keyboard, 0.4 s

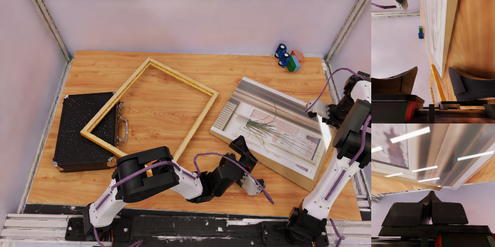R 553 920 523, 1 100 2, 25 -2 97, 0. L 166 890 433, 63 30 72, -21 95 -22, 92. Camera 950, -1 86 52, 100 2 0

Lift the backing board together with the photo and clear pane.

R> a7 f19 s7 k2 j2 L> d2 f7 w1
